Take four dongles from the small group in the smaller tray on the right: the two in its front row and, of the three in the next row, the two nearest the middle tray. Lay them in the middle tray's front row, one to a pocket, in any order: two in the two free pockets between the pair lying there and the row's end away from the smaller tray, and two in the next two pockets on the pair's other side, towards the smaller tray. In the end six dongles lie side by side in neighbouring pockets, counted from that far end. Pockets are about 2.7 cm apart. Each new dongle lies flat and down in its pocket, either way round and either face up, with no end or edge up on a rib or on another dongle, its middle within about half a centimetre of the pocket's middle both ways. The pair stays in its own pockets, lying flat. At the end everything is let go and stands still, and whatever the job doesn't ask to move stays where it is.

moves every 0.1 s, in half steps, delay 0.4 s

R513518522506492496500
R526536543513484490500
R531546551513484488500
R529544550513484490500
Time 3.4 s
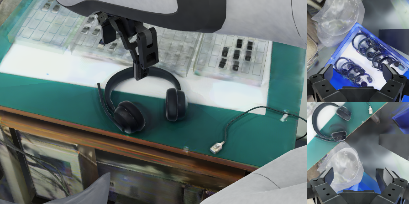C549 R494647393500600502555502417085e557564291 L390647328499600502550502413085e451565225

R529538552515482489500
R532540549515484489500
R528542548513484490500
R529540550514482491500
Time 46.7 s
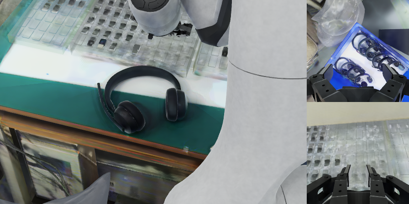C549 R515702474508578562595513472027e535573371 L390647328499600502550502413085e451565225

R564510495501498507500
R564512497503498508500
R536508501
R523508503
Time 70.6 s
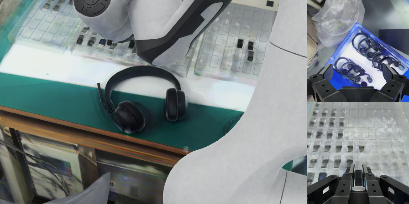C549 R494706472517579559596500473013e546580378 L390647328499600502550502413085e451565225

R485498505
R490496504
R493492506
R496492505
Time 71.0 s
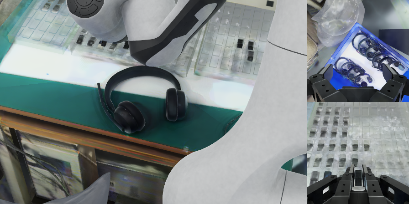C549 R491707473517579559596500473013e545581379 L390647328499600502550502413085e451565225

R496492505
R497494503
R497494503
R499494504
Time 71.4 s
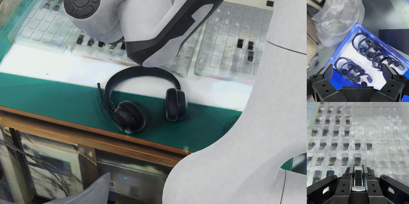C549 R490707473517579559596500473013e544581380 L390647328499600502550502413085e451565225

R499496502
hold
hold
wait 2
R500502500
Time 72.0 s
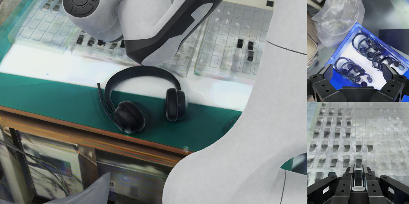C549 R490706473517579559596500473013e544581380 L390647328499600502550502413085e451565225

R500506500
R500510500
R500512500
R499510502
R499508504
R499508504
R499510502
R499510502
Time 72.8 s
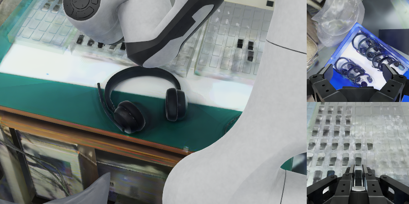C549 R490708473517579559596500473013e545582381 L390647328499600502550502413085e451565225

R499510502
R499510504
R499510504
R499510504
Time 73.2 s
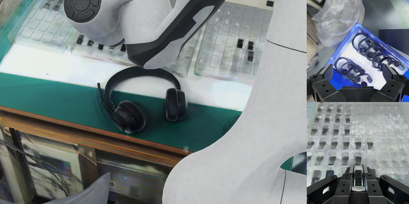C549 R490709473517579559596500473013e545583381 L390647328499600502550502413085e451565225

R500500500
hold
hold
hold
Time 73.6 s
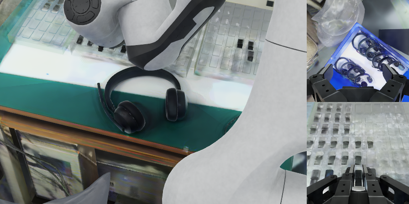C549 R490710473517579559596500473013e545583382 L390647328499600502550502413085e451565225

hold
R500498500500500500514
R500494500500500500507
R500486500500500500507
R500478500
R495456485
R491438468
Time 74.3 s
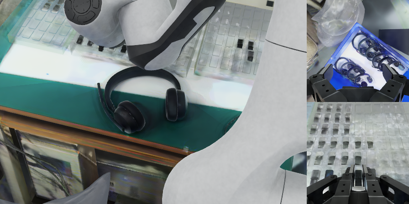C549 R490709473516579559596500473021e544582381 L390647328499600502550502413085e451565225

R490436444501500498540
R491448432501500498540
R491458425498500499540
R493452431497500501540
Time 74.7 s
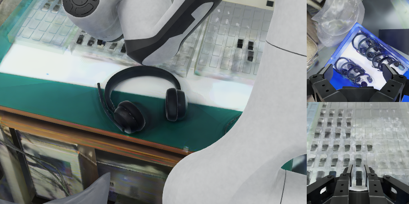C549 R489701471516579560596501473020e543577375 L390647328499600502550502413085e451565225

R496468462500500500540
R501492487500500500534
R500510504499502502524
R502504505500500500515
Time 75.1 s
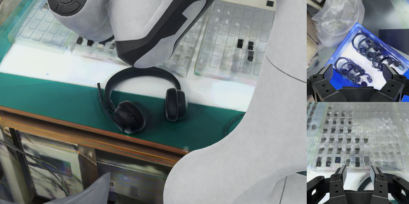C549 R487692458517579560596500473047e540568364 L390647328499600502550502413085e451565225

R497498501501500498505
hold
hold
hold
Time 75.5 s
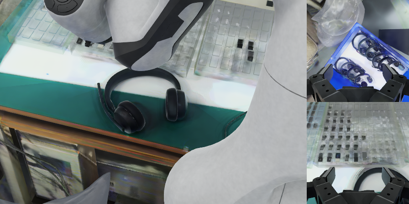C549 R487690455517579559596500472085e538565358 L390647328499600502550502413085e451565225

hold
hold
hold
hold
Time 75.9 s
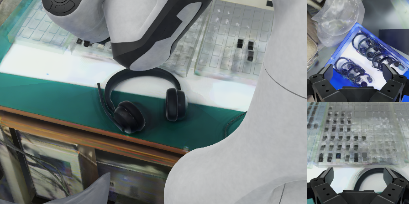C549 R486690455517579559596500472085e538565358 L390647328499600502550502413085e451565225

hold
hold
hold
hold
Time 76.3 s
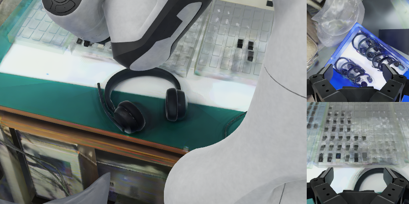C549 R486690455517579559596500472085e538565359 L390647328499600502550502413085e451565225

hold
hold
hold
hold
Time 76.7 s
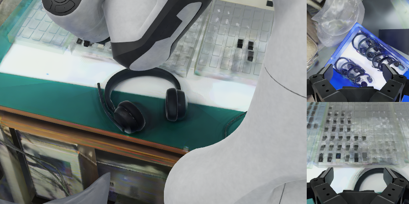C549 R486690455517579559596500472085e538565359 L390647328499600502550502413085e451565225

hold
hold
hold
hold
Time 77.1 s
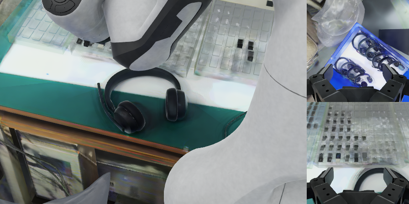C549 R486690455517579559596500472085e538565359 L390647328499600502550502413085e451565225

done
